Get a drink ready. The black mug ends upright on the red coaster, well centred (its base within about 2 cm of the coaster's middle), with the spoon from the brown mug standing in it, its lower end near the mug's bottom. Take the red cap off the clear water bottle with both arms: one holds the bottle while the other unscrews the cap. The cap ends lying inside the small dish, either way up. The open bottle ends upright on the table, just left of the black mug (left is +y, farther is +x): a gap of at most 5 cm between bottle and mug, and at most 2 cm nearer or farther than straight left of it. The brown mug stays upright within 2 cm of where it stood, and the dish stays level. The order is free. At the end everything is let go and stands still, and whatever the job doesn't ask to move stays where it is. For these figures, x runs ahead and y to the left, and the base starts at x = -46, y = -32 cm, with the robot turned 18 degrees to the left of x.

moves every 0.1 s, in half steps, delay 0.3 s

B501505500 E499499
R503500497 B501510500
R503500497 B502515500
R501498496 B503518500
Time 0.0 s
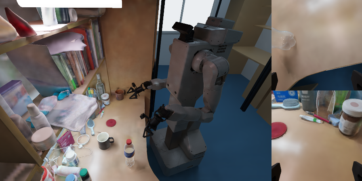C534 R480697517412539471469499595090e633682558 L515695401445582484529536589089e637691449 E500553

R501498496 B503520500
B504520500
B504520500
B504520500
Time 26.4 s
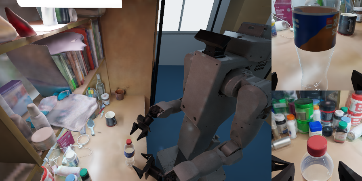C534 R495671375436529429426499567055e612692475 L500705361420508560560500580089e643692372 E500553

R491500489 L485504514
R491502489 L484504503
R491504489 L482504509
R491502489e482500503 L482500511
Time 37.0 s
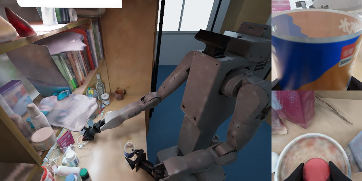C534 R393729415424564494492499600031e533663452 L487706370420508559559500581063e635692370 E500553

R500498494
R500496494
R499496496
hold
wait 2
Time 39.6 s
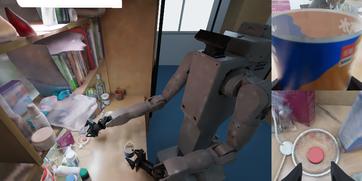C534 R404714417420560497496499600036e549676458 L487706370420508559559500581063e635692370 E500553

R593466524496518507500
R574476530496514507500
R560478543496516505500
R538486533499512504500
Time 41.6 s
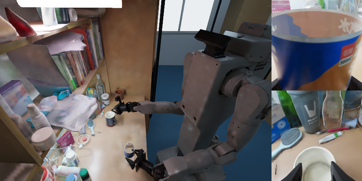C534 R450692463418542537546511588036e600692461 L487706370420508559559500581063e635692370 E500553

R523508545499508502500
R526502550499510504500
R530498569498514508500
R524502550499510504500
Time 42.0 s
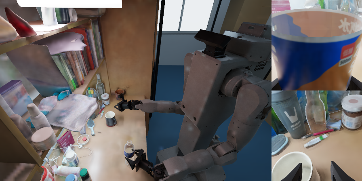C534 R455692472419540543551514585036e605692462 L487706370420508559559500581063e635692370 E500553

R524508542499508502500
R526504549499510504500
R531502567498514506500
R526504550499510504500
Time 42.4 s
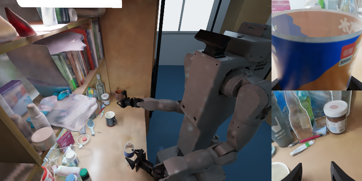C534 R460691484421537549557517580036e609692464 L487706371420508559559500581063e635692370 E500553

R524506542497510503500
R524504548496510505500
R531500567498514506500
R523502547499510504500
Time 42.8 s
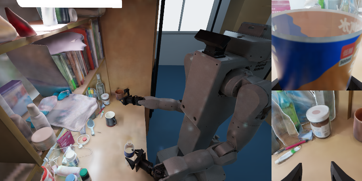C534 R464691495424535555563519575036e612692465 L487706371420508559559500581063e635692370 E500553

R522504543499508504500
R524502550498510506500
R531498567498514506500
R524504548499510502500
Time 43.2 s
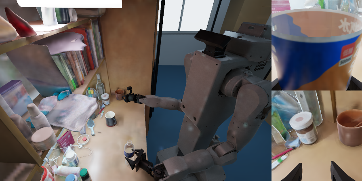C534 R469691505428533560568523569036e615691466 L487706371420508559559500581063e635692370 E500553

R522504541497508503500
R524502548496510505500
R533500567498514506500
R523502547499510504500
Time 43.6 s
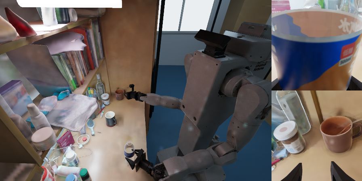C534 R474691516432532566573526563036e617691467 L487706371420508559559500581063e635692370 E500553

R521504540499508504500
R520502542499510504500
R522502549499510504500
R520502542499508504500e505500516
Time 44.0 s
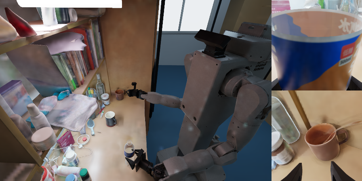C534 R479690527436530571577530557036e619691468 L487706371420508559559500581063e635692370 E500553

R513504525499506502500e508500515
R510502520499504502500
R508498521
R506498519499502502500
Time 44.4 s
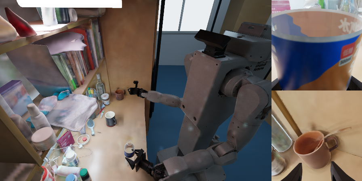C534 R483690535440529574579533551036e619691468 L487706371420508559559500581063e635692370 E500553

R505498516499504502500
R504500514
R506500515
R506500515500502500500
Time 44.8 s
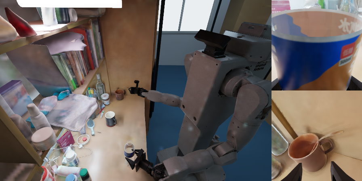C534 R484690539441529576580534549036e620691470 L487706371420508559559500581063e635692370 E500553

R503500509
R501500504
hold
hold
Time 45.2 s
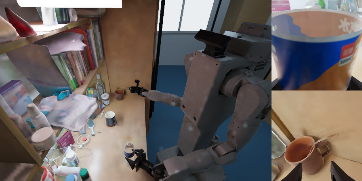C534 R486690541443529577581535548036e620691470 L487706371420508559559500581063e635692370 E500553

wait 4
R496504505497506510500
R494506511493512517500
R491514516488518523500
R485514514486520529500
R483518513484520530500e461504479
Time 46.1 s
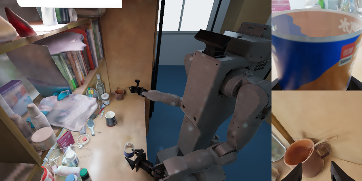C534 R486691543444527578581538545036e619691470 L487706371420508559559500581063e635692370 E500553

R483518513484520529500e462502488
R486516518486520529500
R484514522486522529500
R481512519486522531500
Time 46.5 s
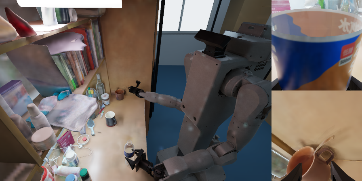C534 R483694546450524583576557530036e612692465 L487706371420508559559500581063e635692370 E500553

R481516515486520531500e459502503
R478520522486520529500e460502521
R480518536489520526500
R488506536494514517500
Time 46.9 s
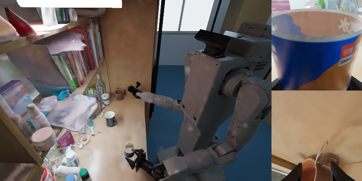C534 R481696552458522588565575512036e604692462 L487706371420508559559500581063e635692370 E500553

R481500519497504510500e479500525
R481500515e489502532
R489502526499502502500
R497502528
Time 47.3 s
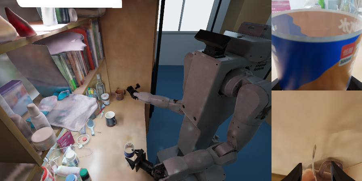C534 R479701557465522591554584500036e598692465 L487706370420508559559500581063e635692370 E500553

R493502515
R489500509
R488498511
R489500513499500502500
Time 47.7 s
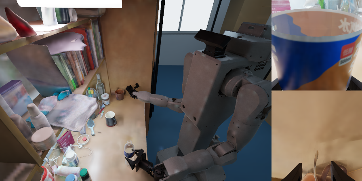C534 R477702561466523591553585499036e596692469 L487706370420508559559500581063e635692370 E500553

R492498510
R496498505e498500512
R496498501e501500511
R496496501
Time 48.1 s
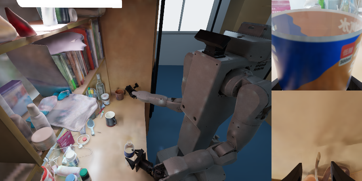C534 R476702563465523591552585499036e594692470 L487706370420508559559500581063e635692370 E500553

hold
hold
hold
R500500500500500500464
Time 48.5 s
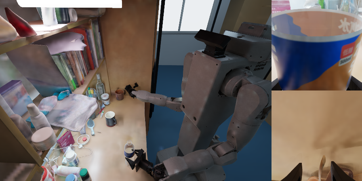C534 R475701564465522591552586499036e594692472 L487706370420508559559500581063e635692370 E500553

R500500500500500500464
R500500500500500500479
hold
hold
hold
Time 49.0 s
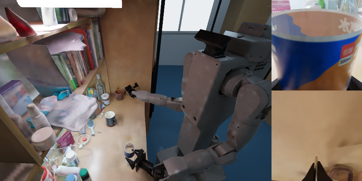C534 R475701564465523591552586499003e594692472 L487706370420508559559500581063e635692370 E500553

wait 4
R503470499
R505440497
R505402497
R503380499
R496378486503494503498
